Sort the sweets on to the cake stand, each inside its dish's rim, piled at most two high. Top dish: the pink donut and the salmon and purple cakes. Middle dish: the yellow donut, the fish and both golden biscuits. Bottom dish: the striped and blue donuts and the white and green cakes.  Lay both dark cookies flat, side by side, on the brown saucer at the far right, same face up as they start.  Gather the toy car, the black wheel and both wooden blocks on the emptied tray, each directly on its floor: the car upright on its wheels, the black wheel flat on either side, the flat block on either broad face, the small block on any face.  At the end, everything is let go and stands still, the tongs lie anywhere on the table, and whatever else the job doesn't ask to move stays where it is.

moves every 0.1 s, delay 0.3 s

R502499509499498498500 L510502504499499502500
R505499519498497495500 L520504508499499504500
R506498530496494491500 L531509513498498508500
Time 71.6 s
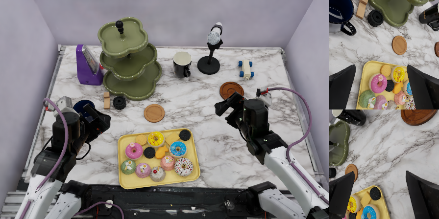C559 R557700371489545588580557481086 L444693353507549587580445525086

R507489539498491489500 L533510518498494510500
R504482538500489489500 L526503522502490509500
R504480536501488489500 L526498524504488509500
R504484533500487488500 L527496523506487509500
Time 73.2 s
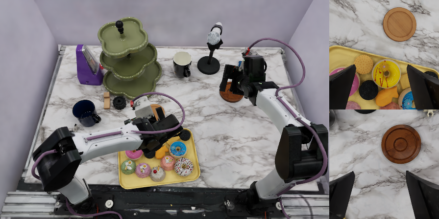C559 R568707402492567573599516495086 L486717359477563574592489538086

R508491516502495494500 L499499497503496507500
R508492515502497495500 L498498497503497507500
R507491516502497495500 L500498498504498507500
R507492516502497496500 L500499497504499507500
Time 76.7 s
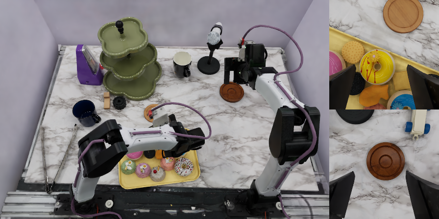C559 R573708413496570571600500506086 L493726357459558570586499551086

L494516500
L495515500
L494515500
L494516500
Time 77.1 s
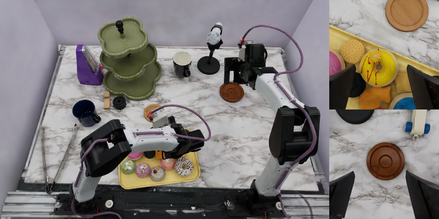C559 R573708413496570571600500506086 L493729357458558570586500552086

L494516500
L494513500
L494511500
L493509500
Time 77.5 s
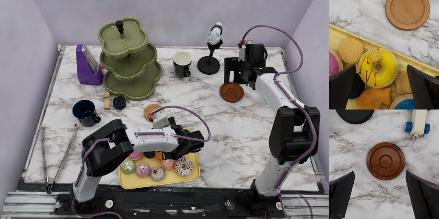C559 R573708413496570571600500506086 L493731357458558570585500552086

L494508500
L493508500
L493508500
L494508499
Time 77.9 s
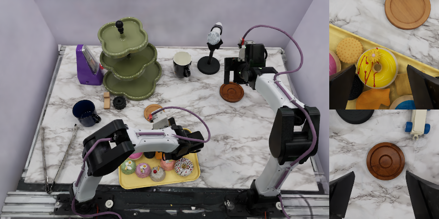C559 R573708413496570571600500506086 L493732357458558570585500552086

L496506499
L498503500
hold
hold
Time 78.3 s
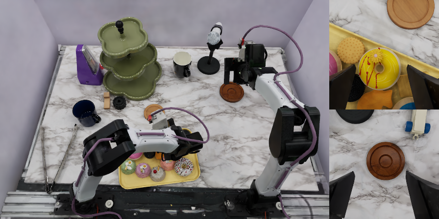C559 R573708412496570571600500506086 L492733356457558569585501552086

L501500499500500499460
L501499499500501500460
L500499500500501500460
L500499500500501500460
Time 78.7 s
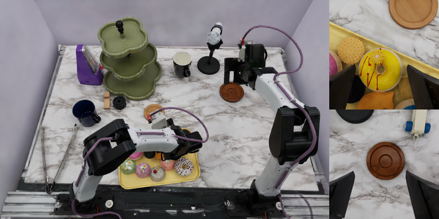C559 R573708412496570571600500506086 L491734356457559568585501553081

L500499500500500500460
L500498500500500500460
L500498500
L500498500
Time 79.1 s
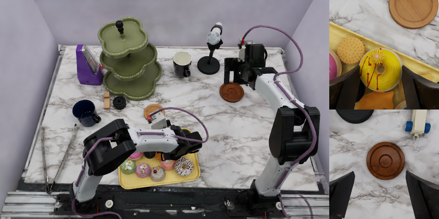C559 R573708412496570571600500506086 L491734356457559568585500553064

L500498500
L500498500
L500498500
hold
L500498500
L500498500
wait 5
L501492500
L501486500
L501472500
L502459501
L501451503503500499490
L498449504504500500490
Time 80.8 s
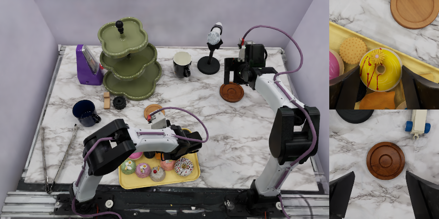C559 R573708412496570571600500506086 L491733356456559567585502553064

L491458513505500504490
L487466523506500506490
L486473537509500508490
L487475546511500509490
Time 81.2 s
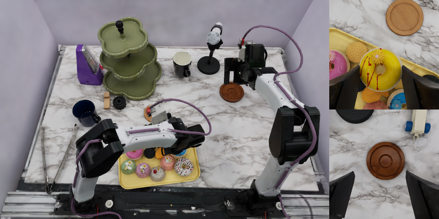C559 R573708412496570571600500506086 L492720357458560568585499553064

L491476549513501509490
L498476552515502509490
L502478553516502510490
L504480555516501511490
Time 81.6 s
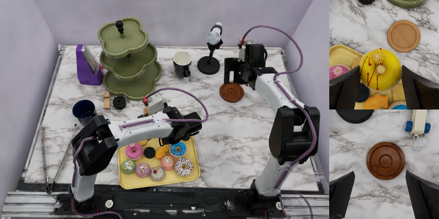C559 R573708412496570571600500506086 L487712367453554570583501556064

L505486543513501509490
L505485543514501509490
L506481544514501510490
L507476551517500510490
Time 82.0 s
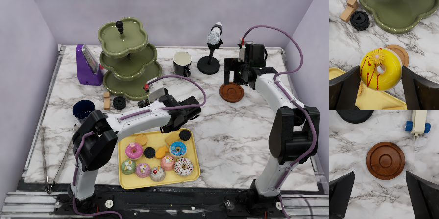C559 R573708412496570571600500506086 L486707378450545574583500556064

L508474555518499510490
L507474554518498510490
L507478542515498509490
L509477539514498507490
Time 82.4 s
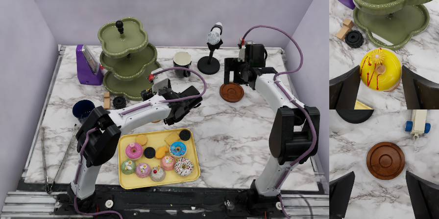C559 R573708412496570571600500506086 L487703389448534578584502555064

L509476537513498507490
L509475539513498506490
L507475539513497505490
L507475539513497505490
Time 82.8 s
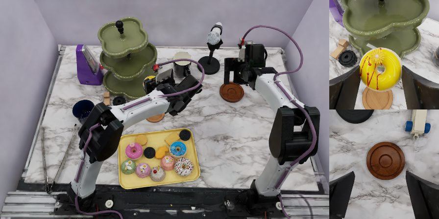C559 R573708412496570571600500506086 L488698400446523581584503555064

L508475538513497504490
L508479532511497503490
L507482525509497501490
L505484519508497499490
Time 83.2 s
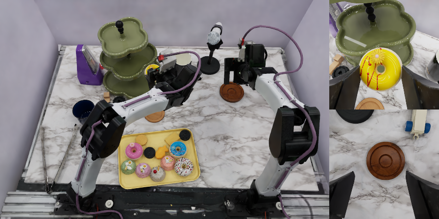C559 R573708412496570571600500506086 L489692410446513583584504554064

L504487515507498498490
L503490514506498498490
L503494514506498499490
L504497513505498499490
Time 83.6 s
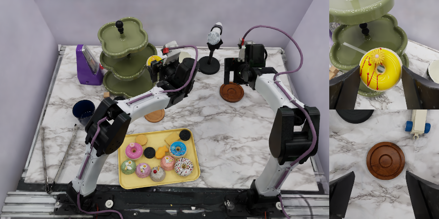C559 R573708412496570571600500506086 L491687417444506583583504555064

L503499510505499498490
L503499507504499497490
L503498506504499497490
L503499506504499497490
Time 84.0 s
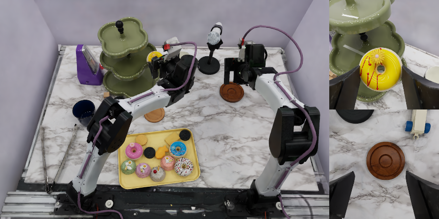C559 R573708412496570571600500506086 L491685419444504583583504556064

L502500505504499497490
L502502504503499497490
L501502503502499498490
L501500502
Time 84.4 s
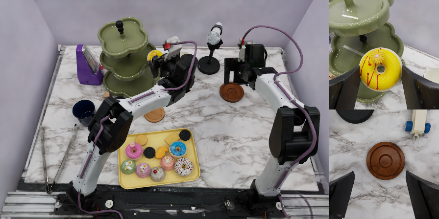C559 R573708412496570571600500506086 L491684420444503582583503556064

L501499501
hold
hold
hold
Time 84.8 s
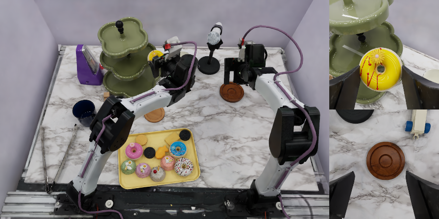C559 R573708412496570571600500506086 L492685421443502582582502557064

hold
L494502508
L488504515
L483506523
L482508526
L491507520
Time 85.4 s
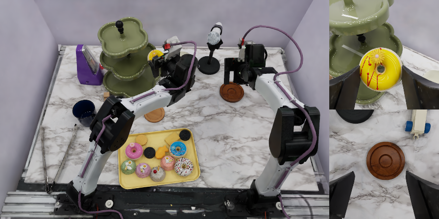C559 R573708412496570571600500506086 L491685421442502582582501558064

L496506517500504501490
L498504515500504501490
L500503514500504501490
L499504513499504501490
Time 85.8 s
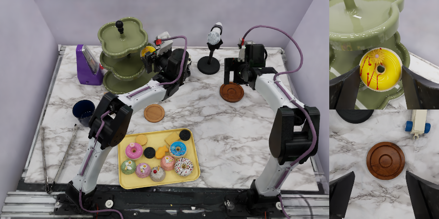C559 R573708412496570571600500506086 L483687428439502579579499561064

L497505512499503501490
L497505511499503502490
L499505508499503502490
L501506507499504502490
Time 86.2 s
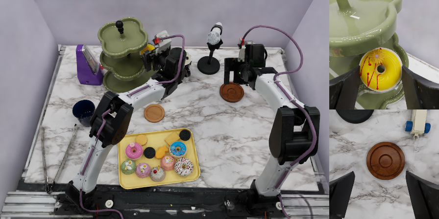C559 R573708412496570571600500506086 L483688431440502580580498560064

L502507506499504501490
L502507505499503501490
L502509504498503502490
L502509504498503502490
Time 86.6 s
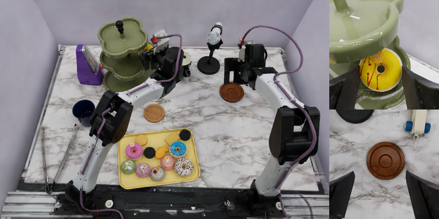C559 R573708412496570571600500506086 L481689433440502580580498560064

L503507503498503502490
L502505502498503501490
L502504502498503501490
L502504502498503501490
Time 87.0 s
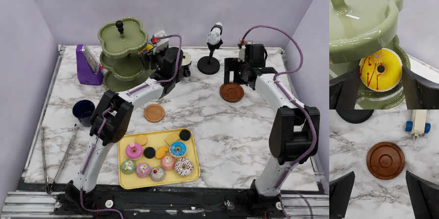C559 R573708412496570571600500506086 L481690434440502580580498560064

L502504502498503502490
L502504501498502502490
L501504500
L501504499
L500504499
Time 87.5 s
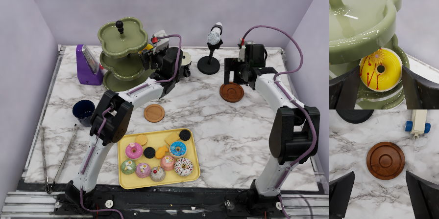C559 R573708412496570571600500506086 L481691435441502581581498559064

L500504499
L500504499
L500504499
L500504499
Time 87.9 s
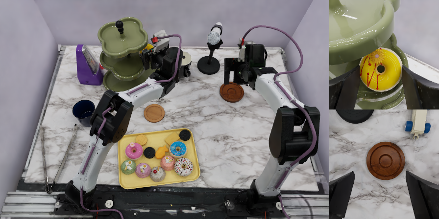C559 R573708412496570571600500506086 L482691435442502582582499558064

L500504499
L500503499
hold
hold
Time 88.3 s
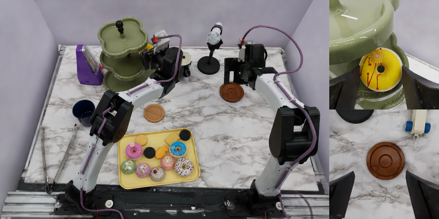C559 R573708412496570571600500506086 L482691435442502582582500558064

L499499500500500500516
L500499500500500499516
L500499500500500499515
hold
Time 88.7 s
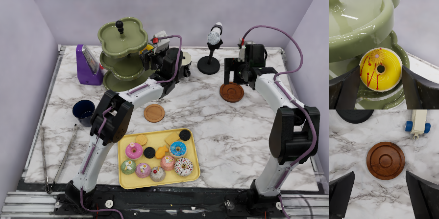C559 R573708412496570571600500506086 L482692435442502582582501558064

hold
L500497501
L500497501
L500496501
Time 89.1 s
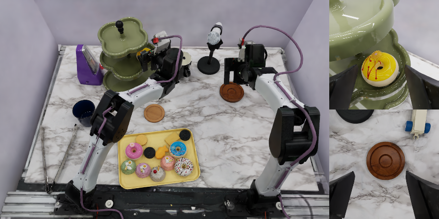C559 R573708412496570571600500506086 L481692434442503582582502558079

L501496500
L500496500
L500496500
L500496500
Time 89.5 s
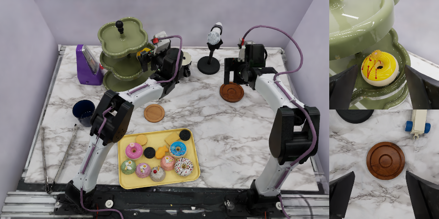C559 R573708412496570571600500506086 L481693434442503582582501558079

L500496500
L500496500
L500496500
L500496500
L500496500
L500496500
L500496500
L500496500
L505491494
L510485488
L517481477
L524477466
L524477466
L524482461500502499500
L520492460497504499500
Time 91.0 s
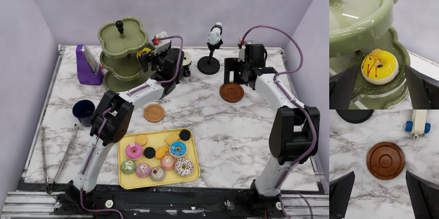C559 R573708412496570571600500506086 L483692433442503582582502558079

L513501465495504500500
L515508462493507499500
L517513459492510498500
L517519458490512498500
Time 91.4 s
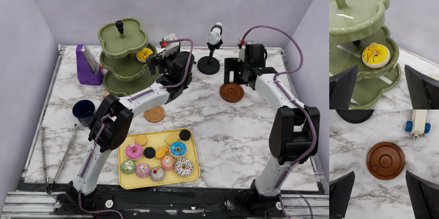C559 R573708412496570571600500506086 L491685423446503584584498554079

L519524457489515498500
L519527457488517497500
L514527463489515498500
L515529463488516498500
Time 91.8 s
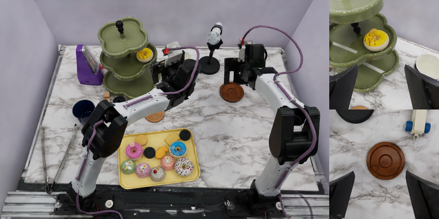C559 R573708412496570571600500506086 L496686413455510589589499546079

L516529462488518497500
L513526467490515498500
L514526464489517498500
L515526463488518498500
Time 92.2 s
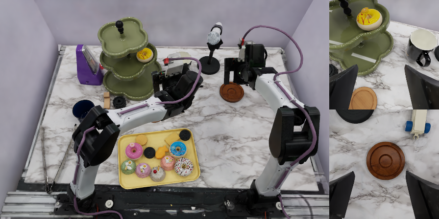C559 R573708412496570571600500506086 L500692402469520593595500532079

L511524469490515499500
L512525466489517500505
L513526464488518500505
L510524469490515501500
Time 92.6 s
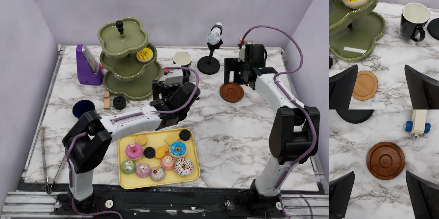C559 R573708412496570571600500506086 L504698393484530594599500516079

L512524465489517501500
L513526462489518501500
L508524467490515502500
L510525463490517503500
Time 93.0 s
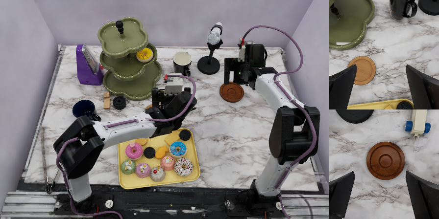C559 R573708412496570571600500506086 L506703385499539592600500501083

L511525461489518503500
L507524464490516504500
L508525460490517505500
L508525458490518506500
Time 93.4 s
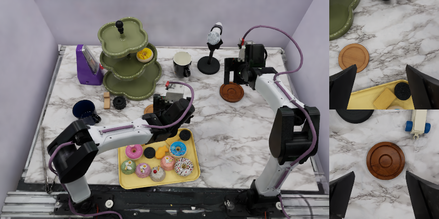C559 R573708412496570571600500506086 L510709375514548586599498485083

L506525460491517506500
L505524459491516507500
L504521463493514506500
L503520465494513506500
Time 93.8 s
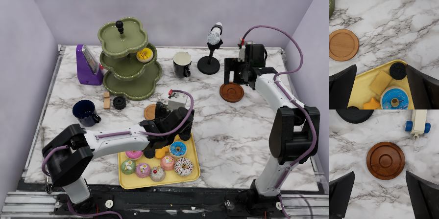C559 R573708412496570571600500506086 L512713366524555580596498473083

L501518469495511506500
L499515477496508506500
L498514481497507505500
L497513482498506505500
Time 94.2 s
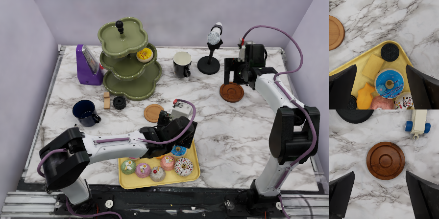C559 R573708412496570571600500506086 L515718356532561572592498461083

L497513482498506505500
L498512483498505504500
L497512484498505504500
L496512485498504504500
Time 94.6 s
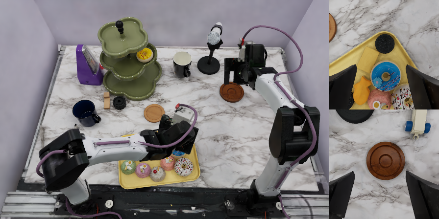C559 R573708412496570571600500506086 L515719352535564568590498457083

L496512485499504504500
L496510488499503504500
L495509490499503503500
L495508493500502503500
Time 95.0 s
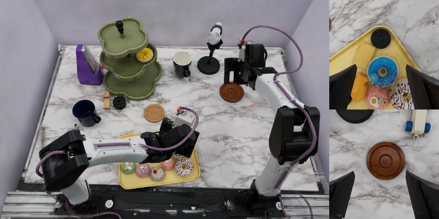C559 R573708412496570571600500506086 L516721349536566566589498454083

L495508494500502503500
L495508494500501503500
L495508494500501503500
L496507495500501503500
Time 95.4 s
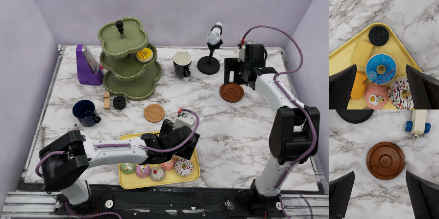C559 R573708412496570571600500506086 L516721348537566565588498453083

L497504497
L499501500
hold
hold
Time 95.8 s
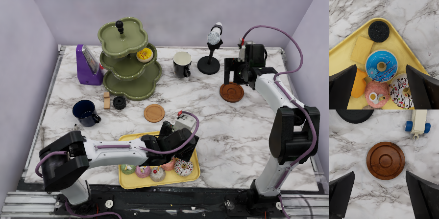C559 R573708412496570571600500506086 L515723346536567564587499452083

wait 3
L500508501
L501514500
L501516500
L503518501
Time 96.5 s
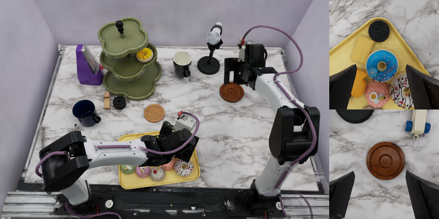C559 R573708412496570571600500506086 L515723346536567565587500452083

L505517502
L506516502
L506512503
L506510503
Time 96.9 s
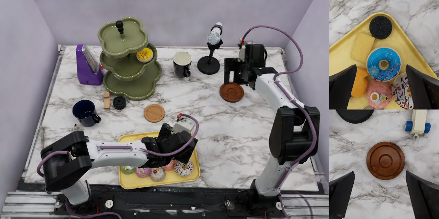C559 R573708412496570571600500506086 L514727345535568565587502451083

L506511503
L505512502
L504513502
L504512502
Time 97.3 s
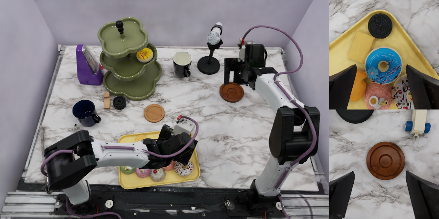C559 R573708412496570571600500506086 L514729346535568565587501451083

L505508502
L505506502
L505505502
L504505502
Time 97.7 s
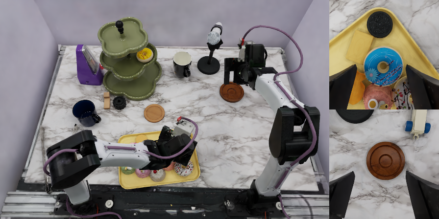C559 R573708412496570571600500506086 L514732346535568565587501451083

L504505502
L503505501
L502503501
hold
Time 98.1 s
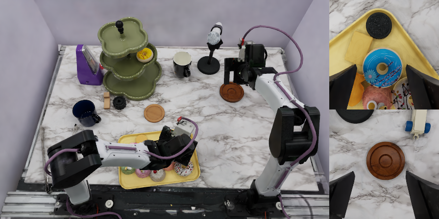C559 R573708412496570571600500506086 L515732346535567565587501452083

hold
hold
hold
hold
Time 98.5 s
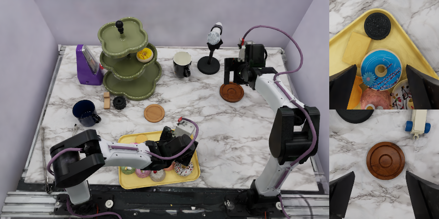C559 R573708412496570571600500506086 L515733346536567565587501452083

L499500500500501500460
L499500500500501500460
L499500500500501500460
L499500500500501500460
